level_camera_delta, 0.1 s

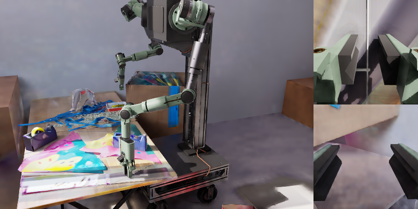R -306 693 2361, -14 70 70, -14 -71 69, 52. L -151 849 1286, -1 100 0, -66 -1 75, 20. Base. Camera 869, 0 34 94, 100 0 0

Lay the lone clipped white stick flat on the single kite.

R500500500500500500501 L500502498500500500499 B500500500
